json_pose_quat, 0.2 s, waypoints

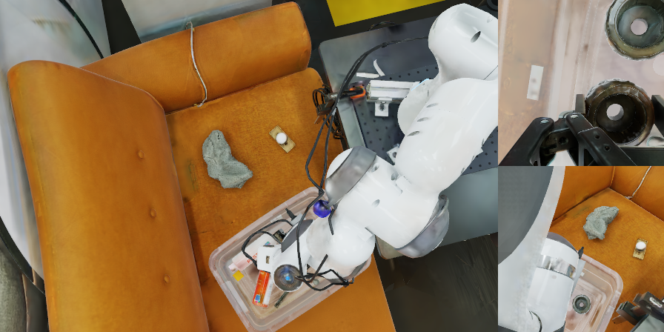R 369 210 36, -18 -23 -96, -45 88 -13, 61. Camera 516 240 1499, -5 -20 -98, -97 24 0
{"arm": {"position": [0.369, 0.210, 0.036], "rotation": [0.114, 0.223, -0.964, 0.094], "gripper": 0.061}}

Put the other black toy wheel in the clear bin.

{"arm": {"position": [0.369, 0.210, 0.038], "rotation": [0.116, 0.227, -0.962, 0.094], "gripper": 0.021}}
